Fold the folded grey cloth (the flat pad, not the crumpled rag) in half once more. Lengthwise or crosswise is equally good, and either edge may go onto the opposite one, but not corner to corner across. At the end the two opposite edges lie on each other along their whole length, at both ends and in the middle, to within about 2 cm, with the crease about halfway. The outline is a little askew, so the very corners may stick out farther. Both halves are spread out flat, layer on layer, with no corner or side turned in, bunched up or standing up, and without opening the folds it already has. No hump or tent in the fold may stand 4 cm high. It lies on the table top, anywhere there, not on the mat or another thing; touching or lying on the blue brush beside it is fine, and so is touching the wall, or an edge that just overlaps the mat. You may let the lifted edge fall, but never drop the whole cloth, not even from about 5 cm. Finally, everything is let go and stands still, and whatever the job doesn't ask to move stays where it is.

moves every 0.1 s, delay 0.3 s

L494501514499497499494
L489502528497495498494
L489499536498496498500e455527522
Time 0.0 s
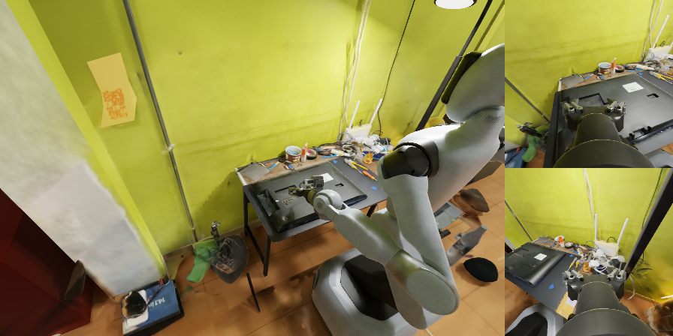C540 R736667519440558554569503573090e791637390 L559698445486555582599505513090e618656308

L488499536499495499493e433501514
L488502535497495499494
L491506533496496498500
L489505533497496499493
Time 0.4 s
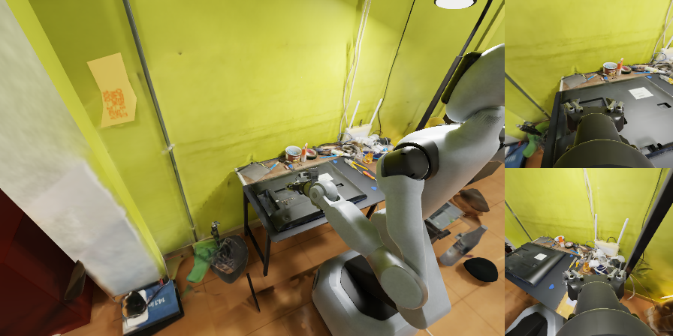C540 R736667519440558554569503573090e791637390 L553699455481558579598503521084e604663314

L488506533496496499494e438490536
L488504534496495499500e444492540
L487504534497495499494
L487505534498495498494
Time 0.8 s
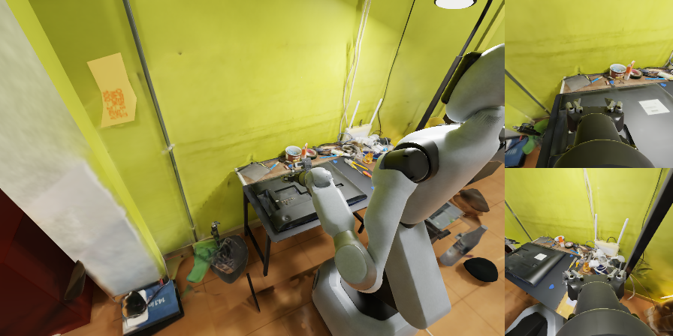C540 R736667519440558554569503573090e791637390 L549701469477563574596501529076e576659323

L486505534497495498500e468501545
L486505534497495499493e471500546
L485506534497495500494
L487508534497494499500
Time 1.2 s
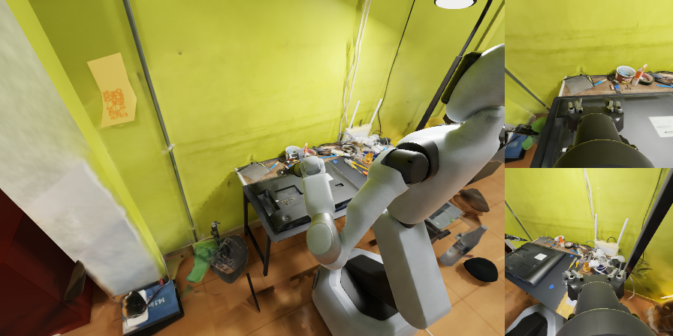C540 R736667519440558554569503573090e791637390 L544703482473567569593499537069e559660341

L487508534498494498493e486505545
L486508534497495498494e488502544
L484509532497494499500
L486511533497494498493
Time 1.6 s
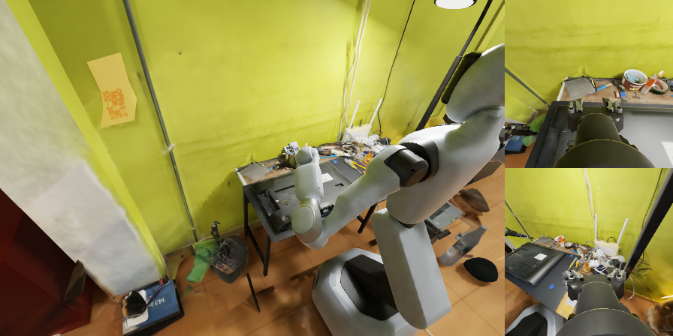C540 R736667519440558554569503573090e791637390 L538706495469571564590499545062e551663359

L488514532497494498494e497503543
L485512531497494499500
L487515530497494498493
L487518529497494498494
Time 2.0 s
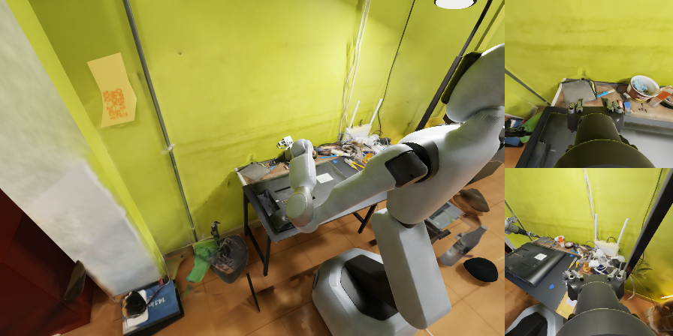C540 R736667519440558554569503573090e791637390 L533711509466574558585499552054e549666377

L487518526497494498500e499493536
L490511516498496499500e492486523
L490509511498497500494
L493512510498497500494
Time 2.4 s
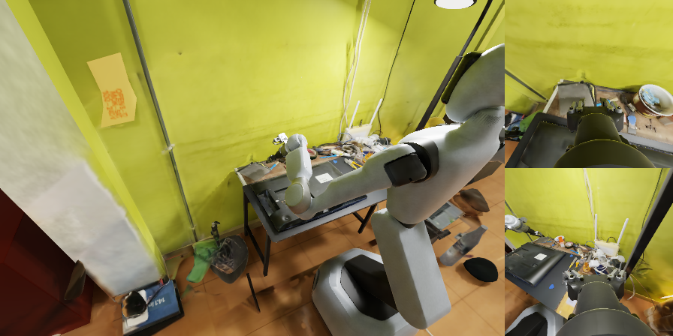C540 R736667519440558554569503573090e791637390 L529717521464577552581498559046e551668392

L496513510498497499500
L496510508e493486514
L495507507499498500500e489481511
L493505504
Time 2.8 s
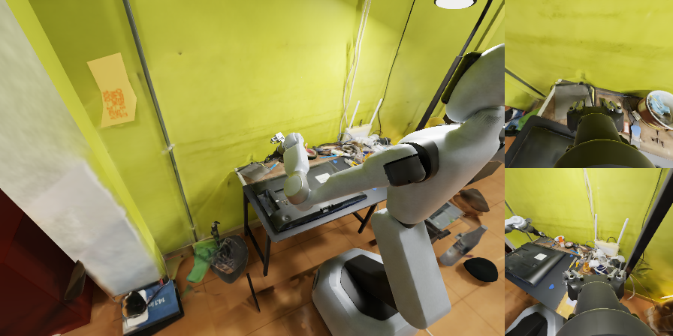C540 R736667519440558554569503573090e791637390 L526722526463579548578499563041e550665400

L497505504499499500500
L497505504
L497504505499498500500e494487510
L497505505e493484510
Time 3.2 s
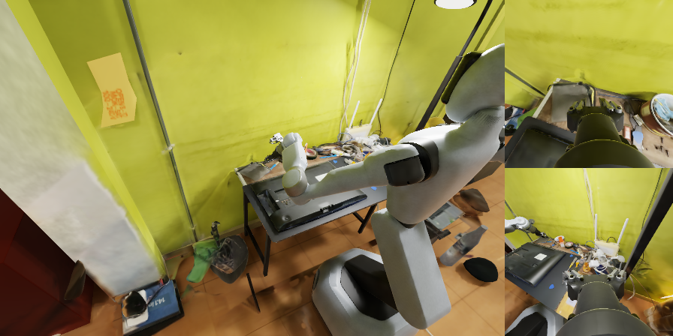C540 R736667519440558554569503573090e791637390 L525725528462580546577499564041e548661405

L496501503
L497501500
hold
hold
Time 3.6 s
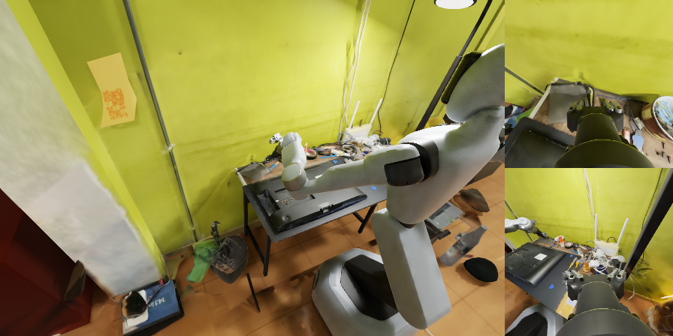C540 R736667519440558554569503573090e791637390 L524727531462581545576499566041e547658408

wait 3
L498502501
L498505501500499499500
L498506501
L500507503e497492506
L499507503e496490506
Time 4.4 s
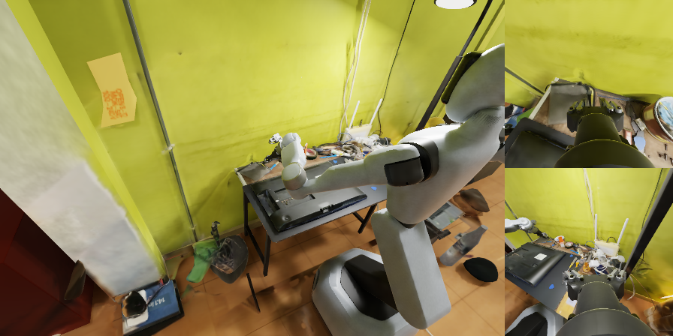C540 R736667519440558554569503573090e791637390 L523728531461581545575500566041e547657408

L497506501
L497505500499499500500
L499506500
L501506501
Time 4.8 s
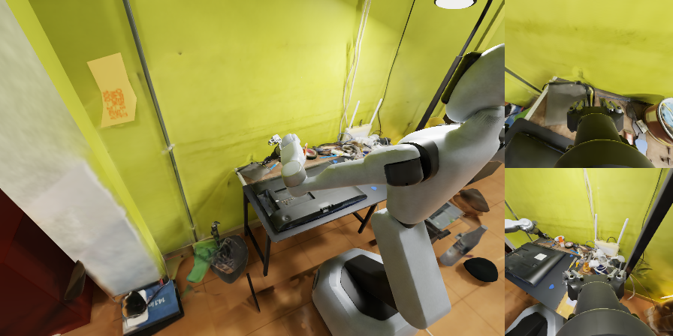C540 R736667519440558554569503573090e791637390 L523730532462581545575499566041e547656410

L501508500e497493503
L501508500e497492503
L499506499
L500508498
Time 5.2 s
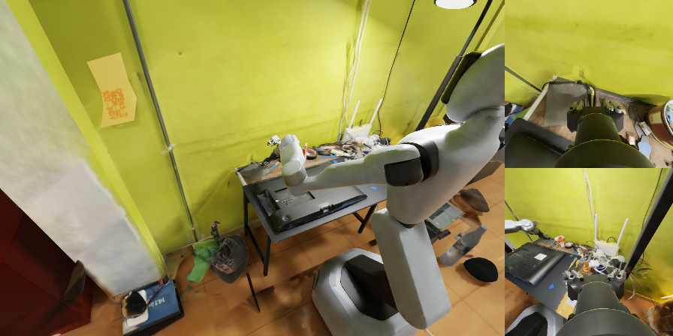C540 R736667519440558554569503573090e791637390 L522732532462581544574499567041e547656411

L500500500
L500500500500500500500
hold
hold
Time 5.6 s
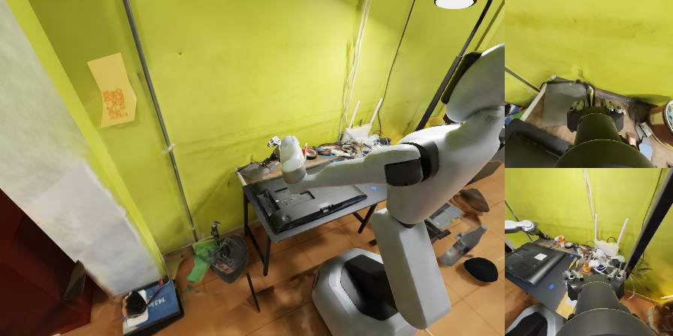C540 R736667519440558554569503573090e791637390 L523733533461581544574499567040e546654412

L501502499500500500460
L501502499500500500460
L501501499500500500472
L500500500500500500491
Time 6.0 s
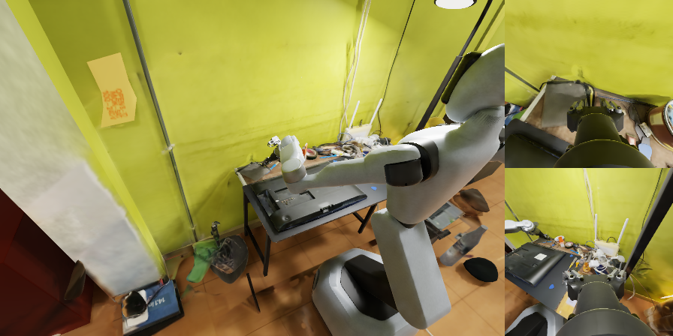C540 R736667519440558554569503573090e791637390 L522733533461581545574498567035e546654412

L500500500500500500492
L500500500500500500492
hold
hold
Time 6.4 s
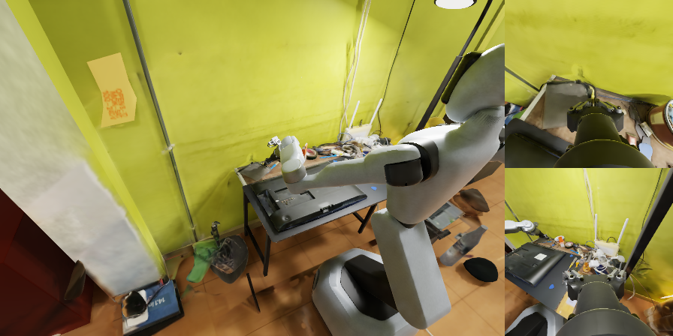C540 R736667519440558554569503573090e791637390 L523734533461581544574499567009e546654412

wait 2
L498485500502500497492
L496471499504500494492
L488461497509500491492
L485460494513500488492
L477467484513500487492
L475471481513500487492
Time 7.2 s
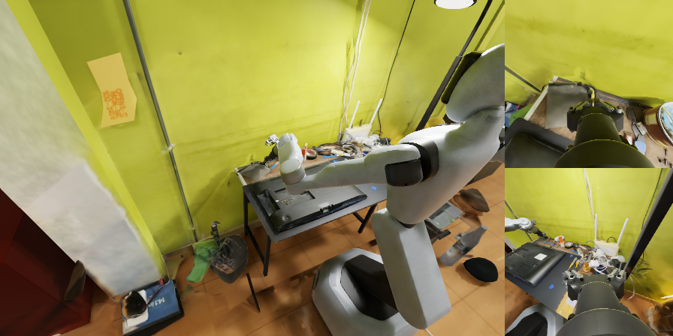C540 R736667519440558554569503573090e791637390 L522729532465582546574494567009e544652409

L472482477511499488492
L473490476511500488492
L479497480507500491492
L476505479507499492492
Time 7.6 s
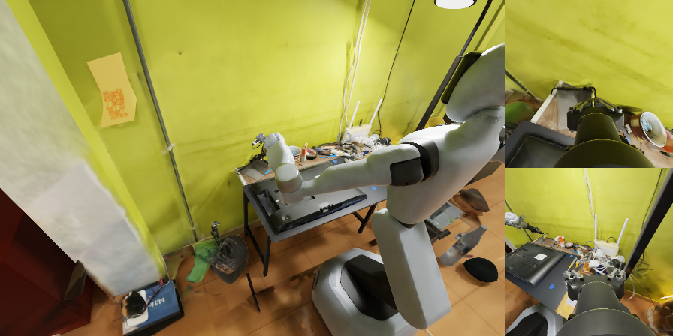C540 R736667519440558554569503573090e791637390 L513714526482576563570464562009e537645391

L478508481510500489492e498492481
L475512477506498491492e498492486
L477517480506498492492
L484518486508500491492
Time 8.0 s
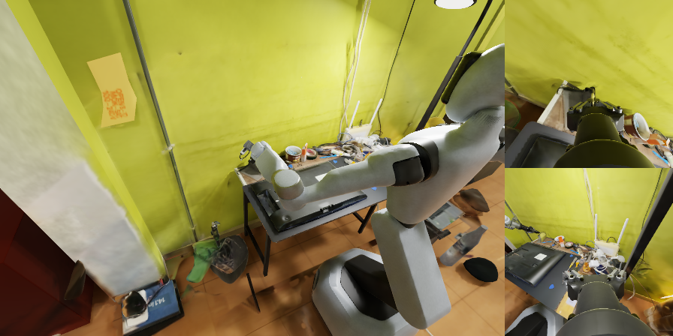C540 R736667519440558554569503573090e791637390 L506712519495567574564445554009e536641380

L481523482505499492492
L487515488503499495492
L493514493503499496492
L495512495504500496492
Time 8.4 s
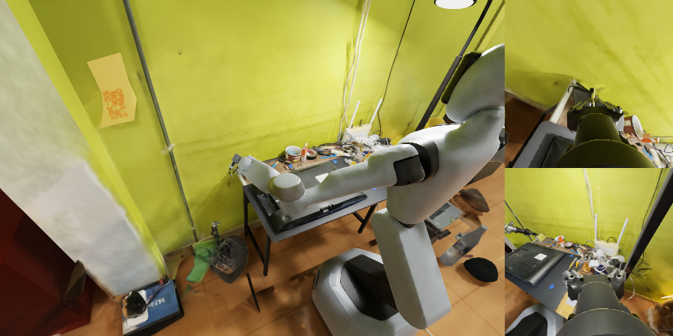C540 R736667519440558554569503573090e791637390 L498717512502558581555431548009e536641377

L494514494503500496492
L494511495502499496492
L496509497502499497492e499500506
L497507497502500497492e499498507
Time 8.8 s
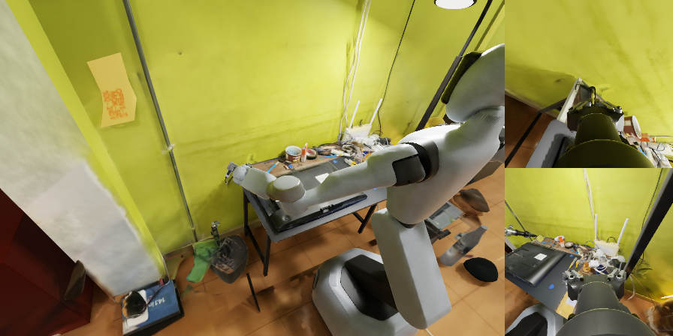C540 R736667519440558554569503573090e791637390 L495722509506553584550425544009e537644378

L496508497502500498492
L496507497502500498492
L498507498501500498492
L498505498
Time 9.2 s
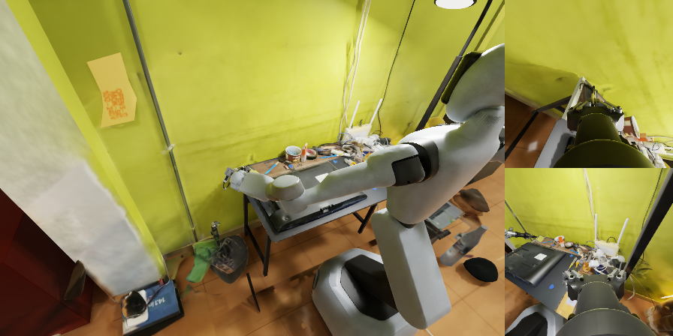C540 R736667519440558554569503573090e791637390 L494725508508550586547422541009e537645380

L500503499
hold
hold
hold
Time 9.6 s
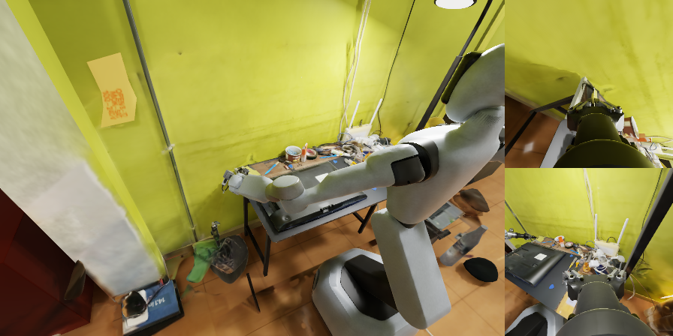C540 R736667519440558554569503573090e791637390 L493727508509548587545420540009e538646382

hold
L500501499500500500514
L500501500500500500514
L500501500500500500512
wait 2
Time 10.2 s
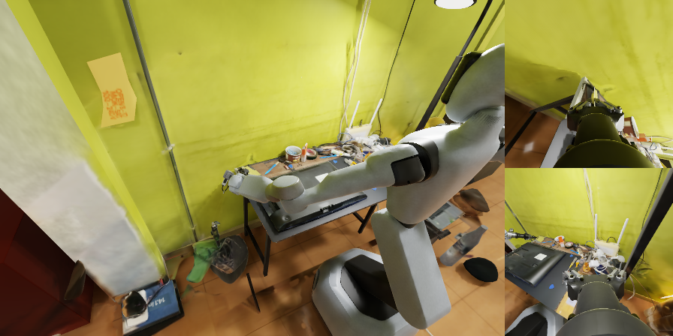C540 R736667519440558554569503573090e791637390 L493727507509548587545420540014e538646382

hold
hold
L502490486495500505500
L505481472489501510500
L513472470488503511500
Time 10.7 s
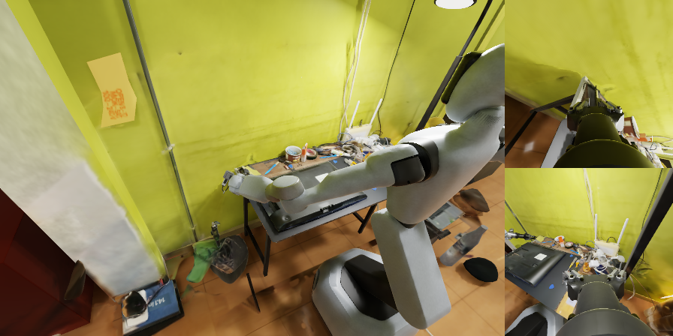C540 R736667519440558554569503573090e791637390 L493728507509548587545420540022e538647382

L522472475488503511500
L526473476488503511500
L527471477488503511500
L528471479488503511505
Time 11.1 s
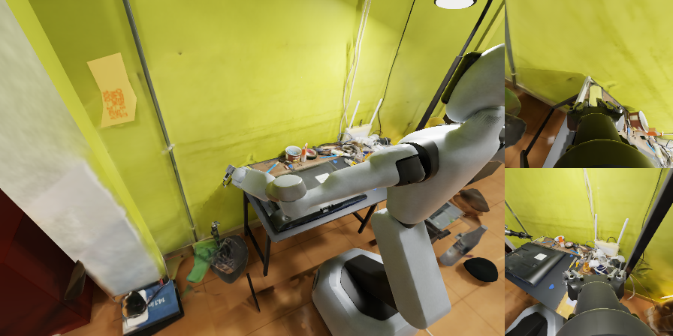C540 R736667519440558554569503573090e791637390 L494721496501563578555435552022e535634368

L529471480489503511505
L520481490494503506500
L510492500
hold
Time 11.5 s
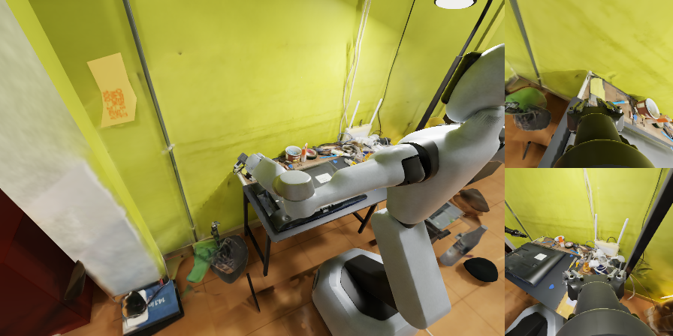C540 R736667519440558554569503573090e791637390 L502712484491576564565456562025e536622358

hold
hold
hold
hold
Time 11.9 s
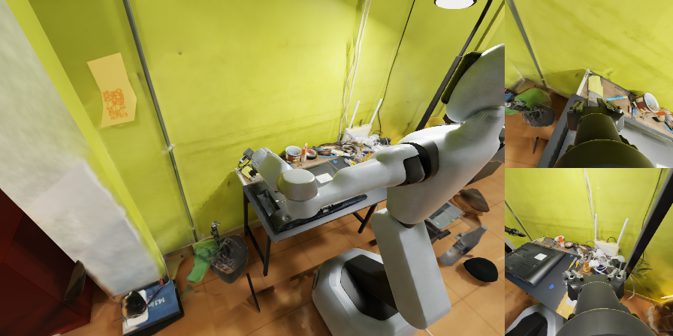C540 R736667519440558554569503573090e791637390 L506708483490578562568460561027e536619355

hold
hold
hold
hold
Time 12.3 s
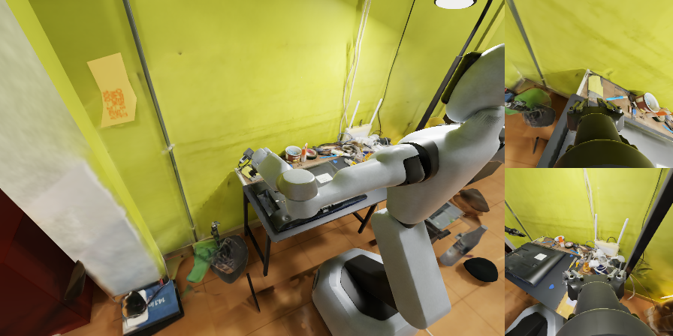C540 R736667519440558554569503573090e791637390 L506708483490578562568460561027e536619355

hold
hold
hold
hold
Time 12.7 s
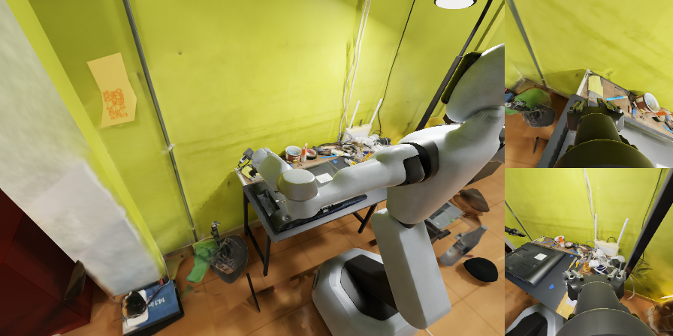C540 R736667519440558554569503573090e791637390 L506708483490578562568460561027e536619355

done
